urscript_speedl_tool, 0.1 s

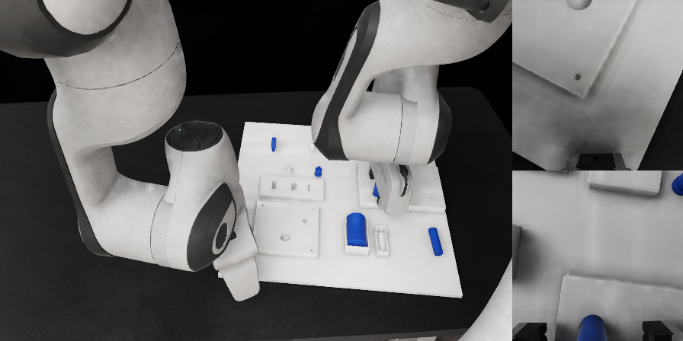R 218 673 623, 0 100 0, -5 0 100, 57. L -45 692 479, 11 99 4, 37 0 -93, 0. Camera 710, 0 71 70, 100 0 0

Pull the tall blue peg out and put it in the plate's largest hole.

speedl(in_tool([0.000, 0.000, 0.000, 0.00, 0.00, 0.00]), a=5) # right
rq_move(71) # right
speedl(in_tool([-0.003, 0.000, 0.028, 0.00, 0.00, 0.00]), a=5) # left
rq_move(255) # left
